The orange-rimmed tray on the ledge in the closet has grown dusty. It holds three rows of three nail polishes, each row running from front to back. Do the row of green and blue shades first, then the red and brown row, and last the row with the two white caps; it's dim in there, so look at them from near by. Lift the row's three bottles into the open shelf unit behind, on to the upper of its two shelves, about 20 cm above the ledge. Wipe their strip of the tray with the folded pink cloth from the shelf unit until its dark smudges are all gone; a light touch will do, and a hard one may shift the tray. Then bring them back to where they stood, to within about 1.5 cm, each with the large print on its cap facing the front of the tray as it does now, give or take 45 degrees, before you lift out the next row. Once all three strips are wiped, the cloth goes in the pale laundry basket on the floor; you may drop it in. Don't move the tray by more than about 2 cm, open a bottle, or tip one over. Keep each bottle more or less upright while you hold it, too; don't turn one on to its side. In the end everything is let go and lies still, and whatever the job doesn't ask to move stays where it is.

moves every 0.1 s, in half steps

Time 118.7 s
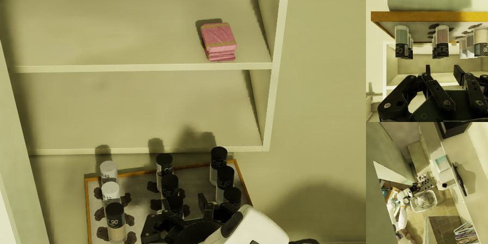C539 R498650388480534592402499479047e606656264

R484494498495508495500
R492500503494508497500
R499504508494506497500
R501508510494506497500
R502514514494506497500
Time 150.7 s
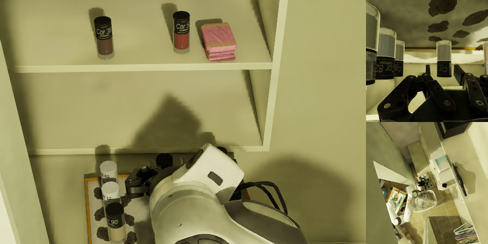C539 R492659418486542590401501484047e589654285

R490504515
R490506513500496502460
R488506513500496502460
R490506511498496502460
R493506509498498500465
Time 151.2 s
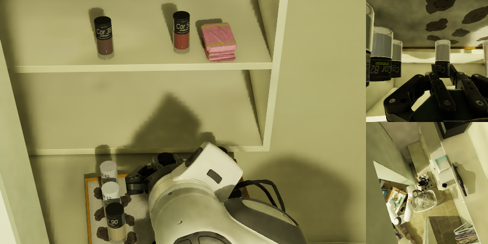C539 R491659420485542590401500483027e589655286

R495504505498498500473
R498504502498498498473
R500504500498498498473
R500504498
R502504498
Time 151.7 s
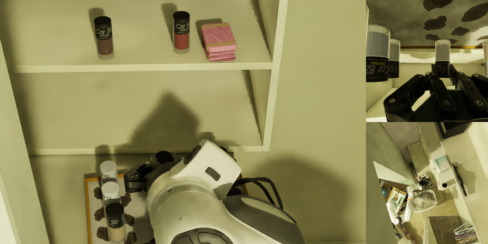C539 R490660420484542589402500483027e588655287

R502504498
R502504498
R503490496
R503474494
R504442488
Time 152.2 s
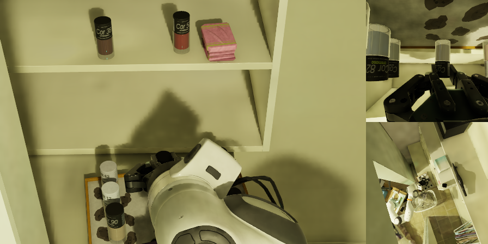C539 R490659420484542589402500482027e588655287

R504410484
R505376480
R509358479
R508350487501502496490
R505346495
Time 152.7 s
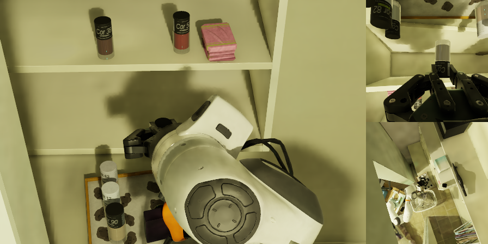C539 R491638418479542589402498478027e586652286

R503346508501498494490
R499346520499496494490
R497354540499494494490
R495362554499494496490
R488396571499496496490
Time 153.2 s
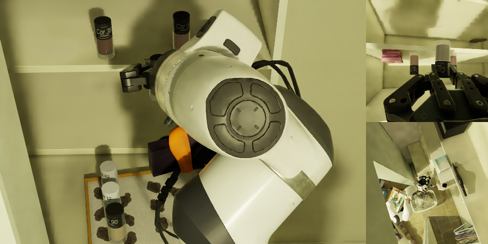C539 R490613424473541587404499471027e575647291

R485428583
R485456577
R485478581497504495490
R487486577496504497490
R492486570498506498490
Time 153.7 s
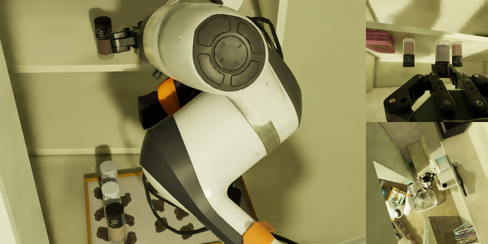C539 R485610438472542586405500469027e558648298

R496490560
R497492550
R502494541
R504494533
R504494527
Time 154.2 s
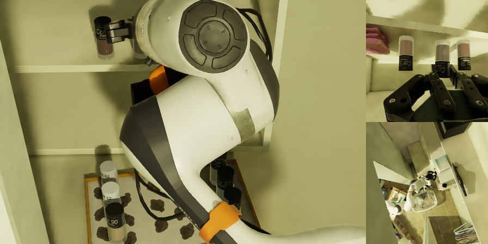C539 R483612446472543586405499470027e545649301

R505494519
R504496517
R504498515
R502502516
R500506516
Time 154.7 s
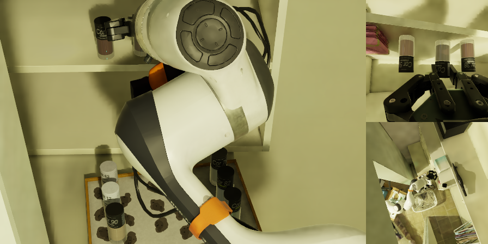C539 R482613449473543586405500470027e541649302

R500504514
R501502510
R503498508
R505494505
R505494505
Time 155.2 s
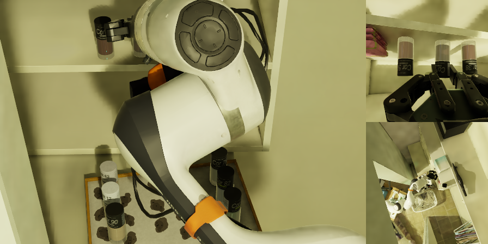C539 R482614450473543586405499470027e539650302

R504494503
R502496502
hold
hold
hold
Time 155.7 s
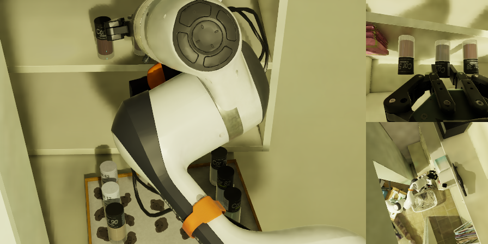C539 R482613451474542587404500471027e538650302

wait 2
R502504498
R505512497
R505512497
R505510497
R503508496
R499508496
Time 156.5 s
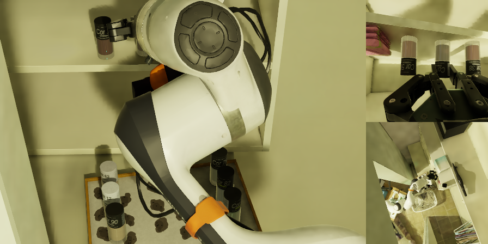C539 R483614451474542587404501471027e539650302

R497508495500500502520
R497508495500500502520
R499506496500500502520
R500506498500500502513
R500504498
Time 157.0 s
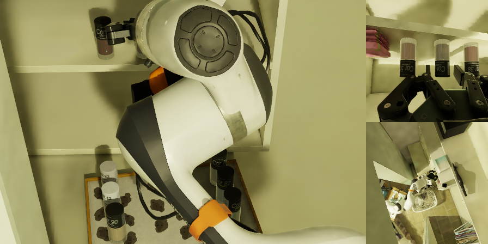C539 R483614450474542587404501471047e541650302

hold
hold
hold
hold
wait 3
R506496485
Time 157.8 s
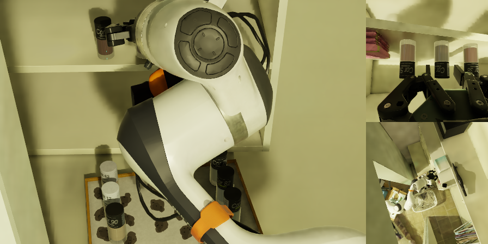C539 R483615450474542587404500471047e543650302

R510496469
R524498445
R535500424498502498500
R537506424
R552514428497508495508
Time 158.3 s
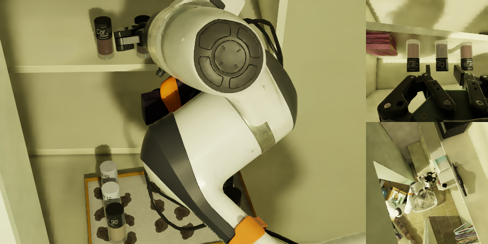C539 R487612442473540588404498471048e557649299

R568520435495512495508
R581524441495516495506
R594522450495518493508
R594522461495520493508
R587520470495520493506
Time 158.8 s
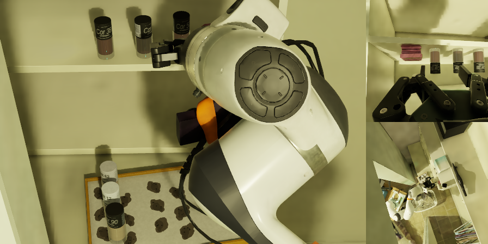C539 R503614435480540589402498479064e573648293

R566516477495516495500
R553514485497514495500
R546512492497514495500
R541512496497512495500
R537510497497512495500
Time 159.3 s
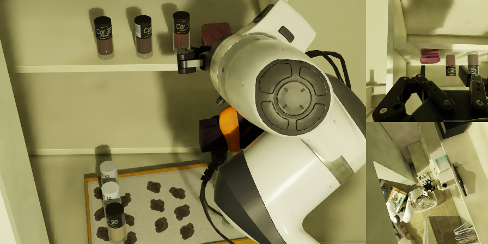C539 R512616434485540590401499485063e579648289

R531508498497510495500
R522510503497508495504
R515510508495506495500
R512510514494506497500
R512510518496506497500
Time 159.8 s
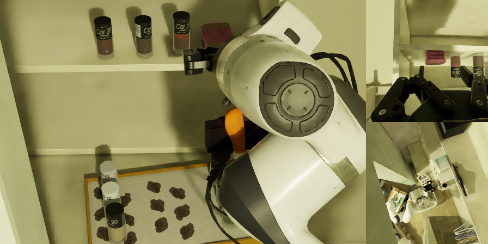C539 R514617434487541591401499486068e580648289

R509508519496506497500
R508504517496506497500
R504500515496504497500
R505498511
R505498509
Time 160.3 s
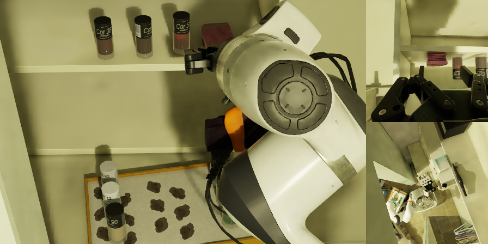C539 R514618436488541590401499487068e579648290

R507500509
R507500507497504495500
R505500507
R503498505
R504498503
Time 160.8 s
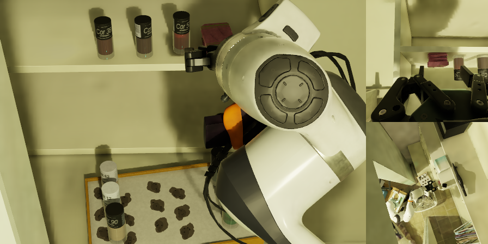C539 R515618437489542590401498488068e578648290

R504496501
R504496499
R504498499
hold
hold
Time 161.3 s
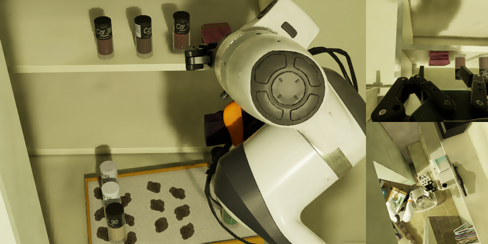C539 R515617437490542590401501489068e577648290

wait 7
R499502496
R497502495
R496502497
R496500497
R494506513
R494510529
R491516551500496502500
R488518571
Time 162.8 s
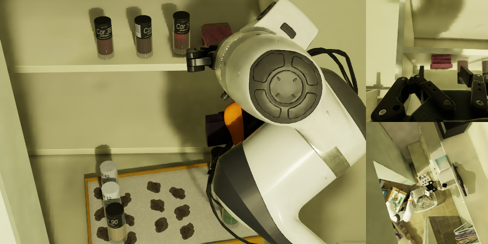C539 R516620439491543590401502490068e575648291

R483514576501494504500
R482514574503492505500
R484510556503494505500
R488506541503494505500
R492504529503496505500
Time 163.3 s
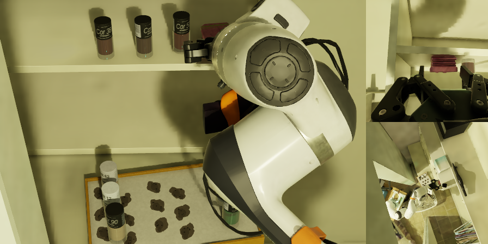C539 R515621447490544589401501488068e568650296

R493502521
R491506519
R490506517
R490508515502496502460
R492508513502498502460
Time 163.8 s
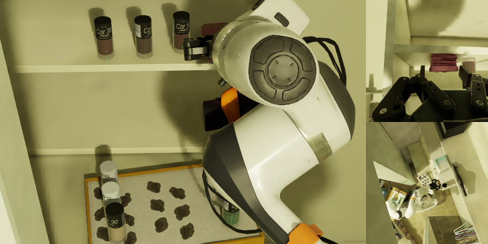C539 R514622449488543590401500487060e567651297

R497504508502500500460
R499500504502500500460
R502498500500502498460
R502498498500502498460
R502498498500502498460
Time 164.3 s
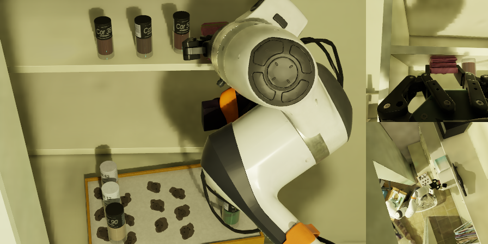C539 R513622450487542590401500486048e566652298

hold
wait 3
R501486490
R502470484
R505452460
R511440437
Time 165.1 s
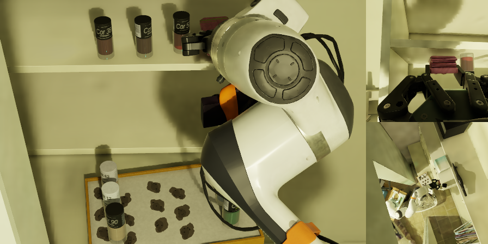C539 R513618448487541590401500486048e567651297

R518454414
R520476396
R520498386494502499490
R514516381494502501490
R507526378494502501490
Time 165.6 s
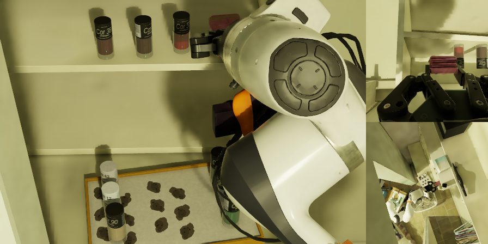C539 R516611433487540591401501486048e578647289

R501530377494502501490
R497528403494502501490
R486536409494500503490
R474544412494500503490
R463550406495500503490
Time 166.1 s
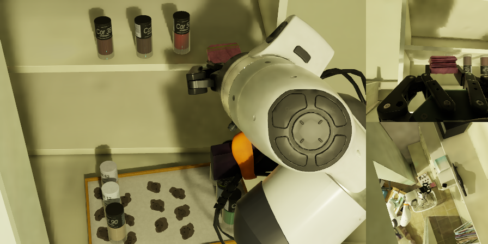C539 R514615419487541590401502485048e589646280

R472538421495500503490
R470542425
R465544429497500504490
R456552427
R466538441
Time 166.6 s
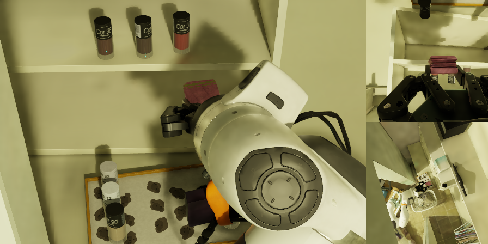C539 R506623409486542589401502483048e592646276

R468542439
R468544439499502504490
R461552432
R473538444
R481546449501502504490
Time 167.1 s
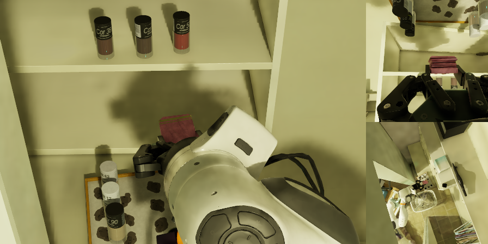C539 R497633401485543589402502482048e595646274

R486558456
R486568458
R489582464
R494586471
R497578475
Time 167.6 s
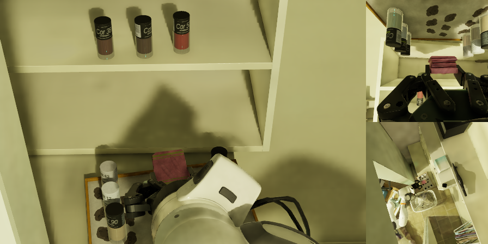C539 R494648397486544589401503484048e597649272

R501568480503498506490
R498554482503496506490
R498542482503496506490
R498532484503498506490
R496524483503498506490
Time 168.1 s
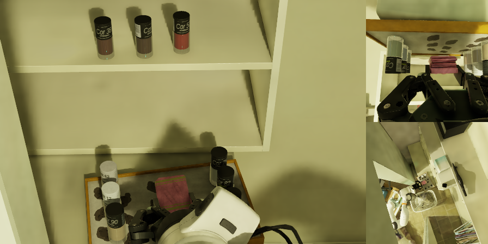C539 R495659397486544589401503483048e600652272

R494514483503498506490
R494510483503498506490
R496508483503498506490
R496510485505498507490
R496512485505498507490
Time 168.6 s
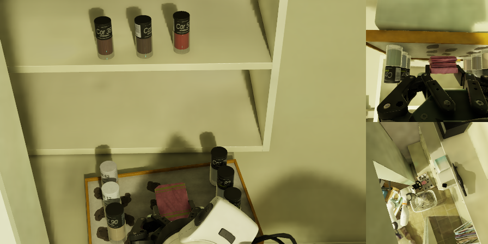C539 R495663396486544589402503483048e600653272

R496510485503498508490
R496504483503498508490
R496498483503498506490
R496494483503498506490
R496492485503498506490
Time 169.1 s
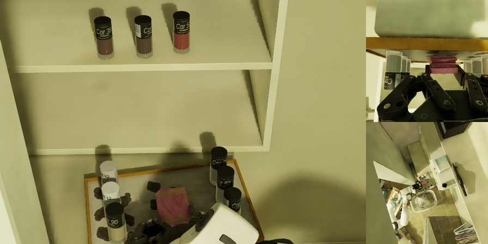C539 R495665396486544589402503483048e601654272

R496492485503498506490
R496492485503498506490
R498492486
R499492490
R499492494
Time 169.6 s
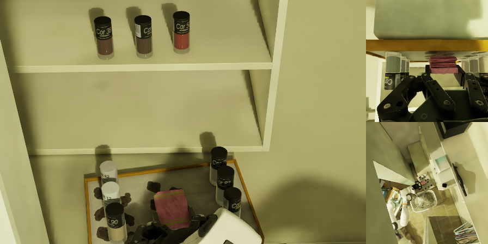C539 R495665395484543589402500482048e602654271

R499494496
R498496500
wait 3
R500508502
R499518504
R499526504
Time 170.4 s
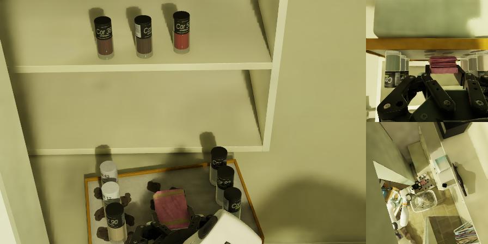C539 R494664394484542589402500482048e602654271

R499532506
R499528504
R497518504
R494512515
R490510529
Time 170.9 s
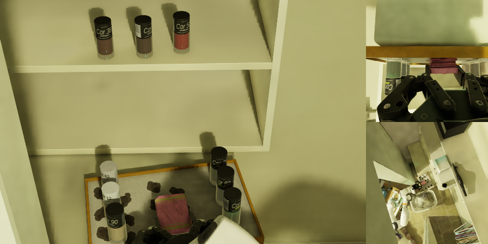C539 R495667395485542590401501483048e601655271

R487512547
R483512562
R482512572498496502490
R479512576498494500490
R482512572498492498490
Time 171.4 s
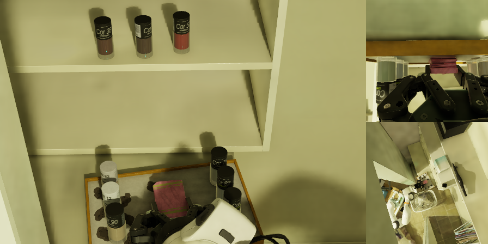C539 R493667404484541590402499483048e599656276

R483512566499492496490
R485512548497492495490
R487512533497494495490
R491512521497494495490
R492512513497494495490
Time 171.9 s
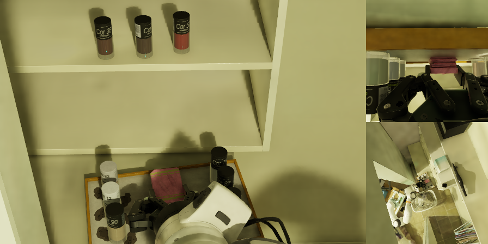C539 R492667409483541590402499482048e596657280

R495512509497496495490
R497512510496500497490
R499510506496504497490
R503510505496506497490
R507510495496506497490
R510508485496506497490
R513508465496506497490
R518508446496504497490
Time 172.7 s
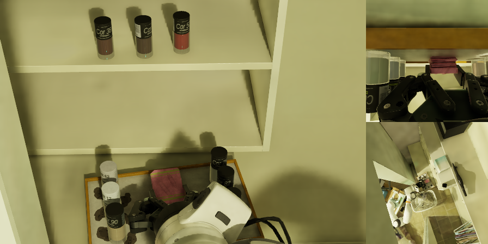C539 R493667408483541590402500481048e596657279

R519510432
R523510424
R522512426496504499490
R519512432496504499490
R515514452494504499490
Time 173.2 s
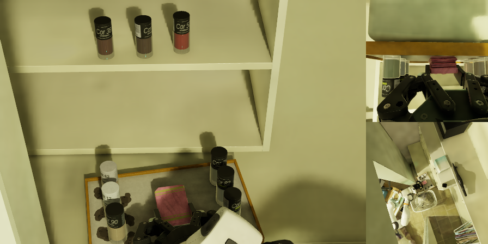C539 R495667398482540590402501480048e601655272

R511512467494506501490
R507496481494506501490
R506482485494506501490
R506452485494506501490
R508430485494506499490
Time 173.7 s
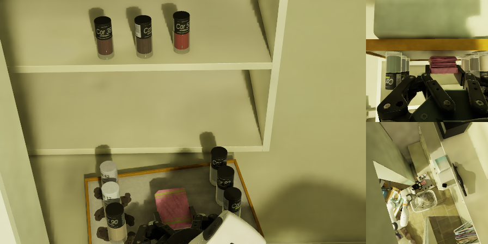C539 R495663395482540590402499481048e602654270

R510414487496504497490
R512408489497504495490
R513426494495504493490
R513446496495504493490
R510472499495504491490e490484503
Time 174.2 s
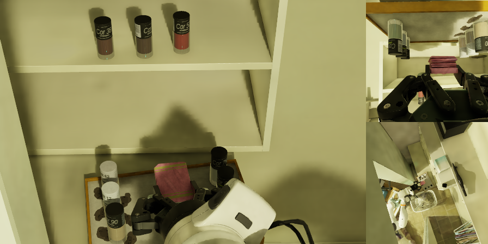C539 R495647393481539590402497481048e602652269

R508490501495504491490
R506500503495504491490
R506504503495502493490
R506502503495502493490
R504500503495502495490
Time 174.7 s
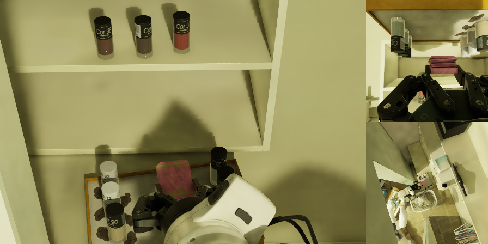C539 R496647393483541590402499482048e601652269

hold
hold
hold
hold
hold
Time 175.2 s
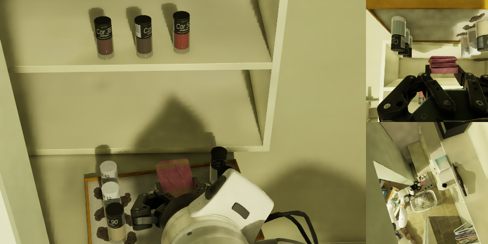C539 R496647393484542589402500482048e601651270

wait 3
R502488500
R502474500
R513446512
R519422523
R538408546502504498490
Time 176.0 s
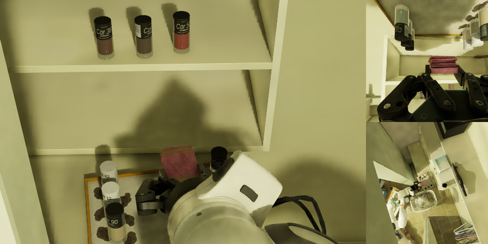C539 R499639394484542589402500482048e600650270

R552402564
R560402577500504498490
R565404584498504500490
R567406588
R564408592498506500490
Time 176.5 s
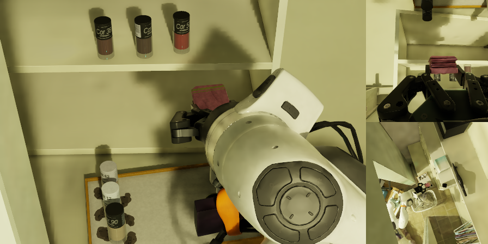C539 R510620407486542590401500484048e595647274

R551430598
R536450602
R525472596
R514492601
R508506606
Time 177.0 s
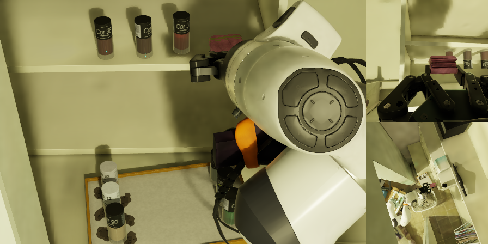C539 R515611422487542590401499486048e586646282

R505512596
R500518601
R500520601
R501522597
R502528587
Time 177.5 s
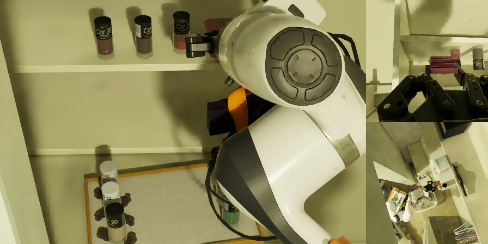C539 R514612434486543589401498485048e576647290

R502532575
R505534565503504496490
R506536559503504496490
R505538553503502494490
R504536543503502494490
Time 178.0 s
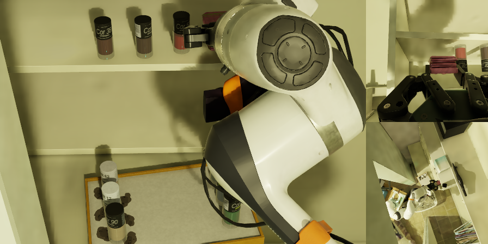C539 R514613443487543589401498486048e568648295

R503538539
R503542539
R501544538
R500548540
R499546536
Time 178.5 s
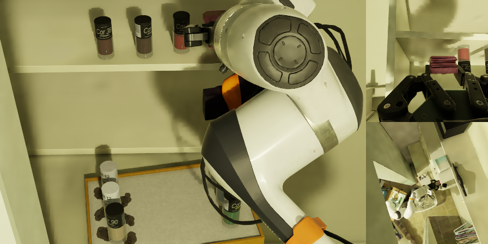C539 R514614445488543589401499487048e567648296

R500544532
R498542530
R498540528
R498540528
R498540526
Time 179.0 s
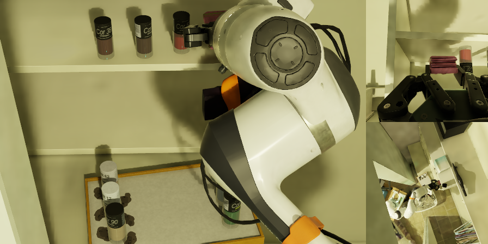C539 R514615446488543590401499487048e566648296

R497538524
R498528516
R499514508
hold
R501494496
